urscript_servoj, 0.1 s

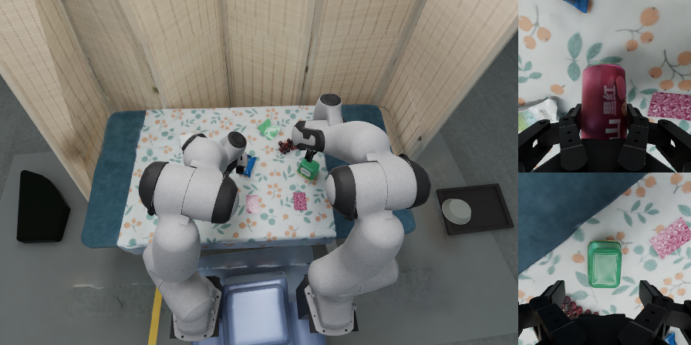R joints 7 7 -5 -132 1 139 84, 524 -237 163, 0 0 -100, -79 61 0, 85. L joints -54 15 40 -142 26 153 4, 480 187 89, 12 34 -93, -99 -2 -14, 48. Camera -174 29 1264, 49 -2 -87, -3 -100 1
servoj([0.1234, 0.1279, -0.0926, -2.2964, 0.0113, 2.4248, 1.4678]) # right
rq_move(1) # right
servoj([-0.9372, 0.2624, 0.6955, -2.4705, 0.4539, 2.6665, 0.0762]) # left
rq_move(110) # left

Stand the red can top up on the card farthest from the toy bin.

rq_move(0) # right
servoj([-1.1073, 0.2674, 0.8048, -2.5045, 0.7585, 2.5378, -0.1470]) # left
rq_move(150) # left
